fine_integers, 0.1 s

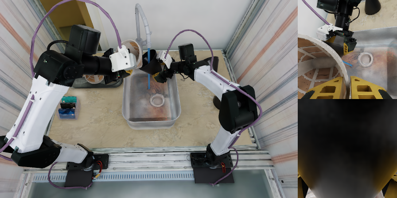R 419 -45 213, 34 80 -49, 93 -34 8, 81. L 258 70 409, 42 -67 -62, -90 -18 -41, 3. Camera -119 0 849, 49 0 -87, -1 -100 -1
41882,-4545,21303,-18887,-13848,-11732,8148,25751,6994,40929,18898,-18664,12561,306

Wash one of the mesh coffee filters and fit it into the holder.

42332,-4047,20534,-18566,-14192,-11924,4006,24195,8003,28779,19391,-18782,11218,0
